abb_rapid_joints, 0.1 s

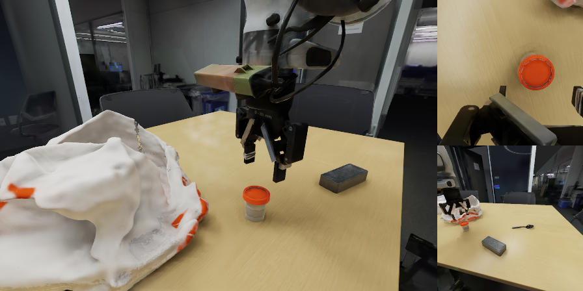R joints 18 -10 14 -146 0 136 117, 378 229 104, 1 -2 -100, 100 8 0, 76. Camera 104 450 281, 84 -41 -36, -43 -90 1
MoveAbsJ [17.9,-9.7,13.9,-146.1,0.2,136.5,117.2], vmax, fine, tool0;
g_MoveTo 75.6;

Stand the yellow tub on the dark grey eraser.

MoveAbsJ [18.0,-6.9,14.0,-145.6,0.9,138.8,117.3], vmax, fine, tool0;
g_MoveTo 75.8;
